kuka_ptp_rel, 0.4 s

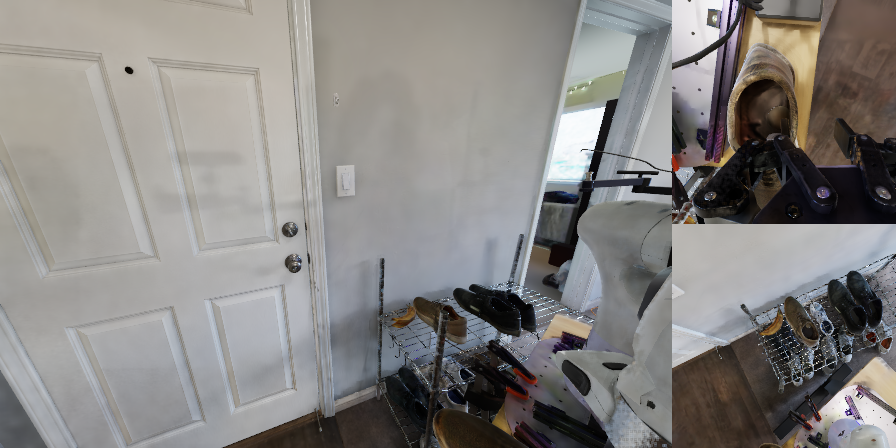R joints 51 -15 47 -166 23 151 73, -14 325 112, 0 -6 -100, -6 100 -6, 48. Camera 52 611 516, 80 -54 -27, -57 -82 -4

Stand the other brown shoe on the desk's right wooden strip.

PTP_REL {A1 -10.66, A2 2.78, A3 -7.76, A4 0.47, A5 -6.73, A6 2.11, A7 -10.37}
GRIP(48.0)
